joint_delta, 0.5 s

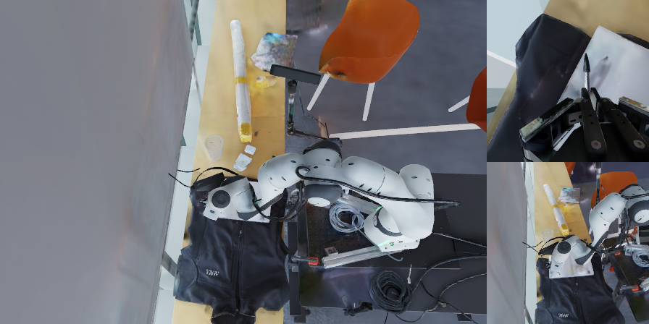R joints -7 62 0 -85 -46 153 -84, 715 -122 36, 18 -36 -91, -89 -46 0, 8. Camera 528 464 1590, 4 -45 -89, -100 -9 0

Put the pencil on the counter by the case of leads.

R488438478417507507551492
